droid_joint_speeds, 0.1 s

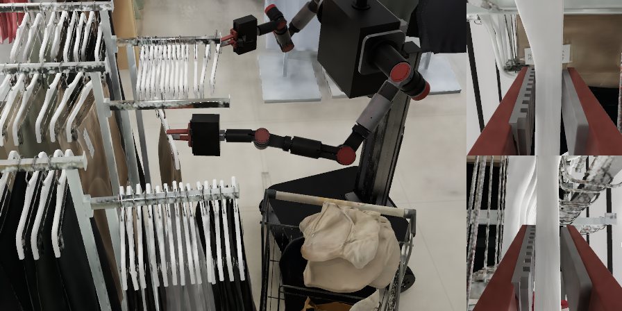R joints 117 -69 -105 -131 9 61 -69, 514 -231 1212, 97 24 0, 0 1 100, 13. L joints -134 -76 131 -67 16 11 38, 839 267 1208, 94 -35 -1, -1 0 -100, 13. Torso joints 646. Base. Head 0 32. Camera 1110 1711 2384, -24 -72 -66, -95 32 0

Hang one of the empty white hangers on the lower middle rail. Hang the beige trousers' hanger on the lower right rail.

[0.00, 0.00, 0.00, 0.00, 0.00, 0.00, 0.00, 1.00, 0.00, 0.00, 0.00, 0.00, 0.00, 0.00, 0.00, 1.00, 0.000, 0.000, 0.000, 0.00, 0.00, 0.00]
